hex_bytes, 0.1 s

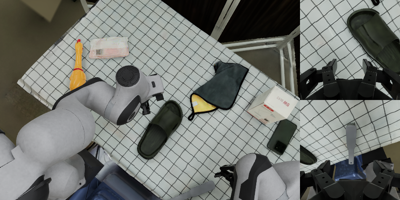R 256 1062 -93, -50 85 -18, 36 1 -93, 84. L -19 1112 229, 13 99 -3, 25 -6 -97, 52. Camera 1237, 0 98 21, 100 0 0

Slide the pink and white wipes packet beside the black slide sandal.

7FE80080880080080000A78D6CD7D58087EF97C0EE
